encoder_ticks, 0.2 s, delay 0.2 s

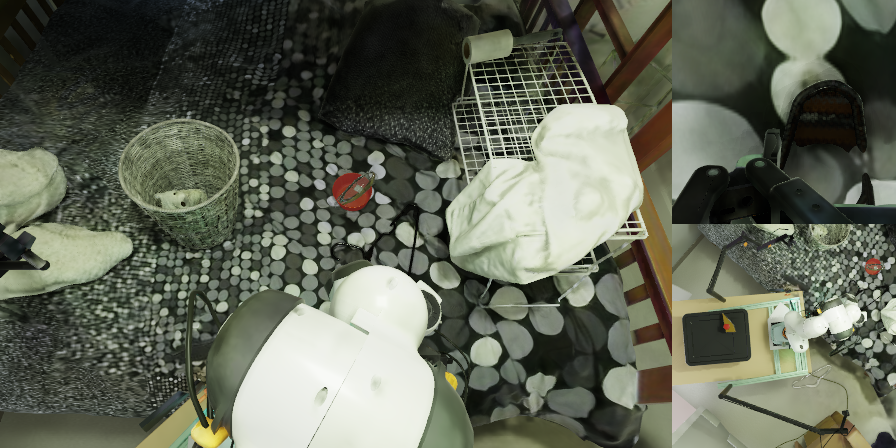R joints 10 21 5 -149 39 177 -70, 425 75 44, 8 9 -99, -70 72 1, 72. Camera 183 31 1011, 32 32 -89, 71 -71 0
2162,2292,2102,353,2493,4056,1256,72

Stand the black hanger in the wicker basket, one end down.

2148,2316,2120,363,2502,4085,1246,32
